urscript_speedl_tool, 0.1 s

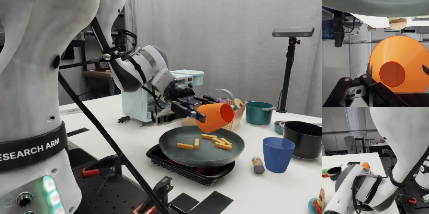R 135 176 550, 55 22 -80, 82 -1 57, 74. Camera 335, -1 26 97, 100 3 0

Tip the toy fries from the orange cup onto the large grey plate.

speedl(in_tool([0.000, 0.000, 0.000, 0.00, 0.00, 0.00]), a=5)
rq_move(156)
